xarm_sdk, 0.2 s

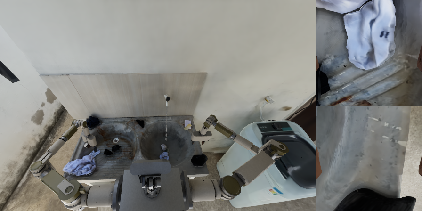R 394 -402 99, 0 0 -100, -2 -100 0, 84. L 425 565 5, -28 3 -96, 52 85 -12, 84. Camera -111 -14 1163, 68 -4 -74, -5 -100 1
right.set_servo_cartesian([393.8, -402.1, 99.2, 180.0, -0.3, -0.9])
right.set_gripper_position(850)
left.set_servo_cartesian([424.9, 564.7, 5.0, -172.8, -14.9, 146.9])
left.set_gripper_position(850)

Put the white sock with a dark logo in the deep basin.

right.set_servo_cartesian([393.9, -402.2, 99.2, 180.0, -0.2, -1.0])
left.set_servo_cartesian([424.9, 569.1, 3.9, -172.7, -15.4, 147.7])
